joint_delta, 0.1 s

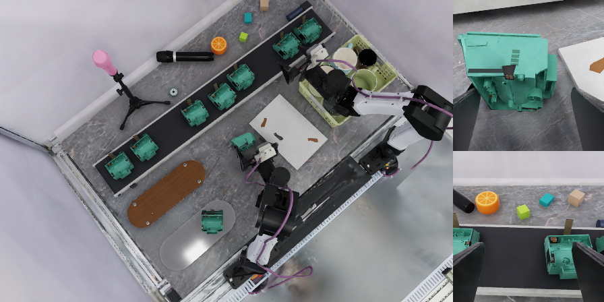R joints 21 89 38 50 20 -1, 439 -202 197, 100 1 -3, 1 -100 1, 82. L joints -55 117 25 79 -45 -8, 310 61 43, 97 -17 -16, -17 -98 -2, 82. Camera 138 300 1402, 15 -12 -98, -62 -78 0

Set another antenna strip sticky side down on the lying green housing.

R500500500499500500501 L444428429487455493501
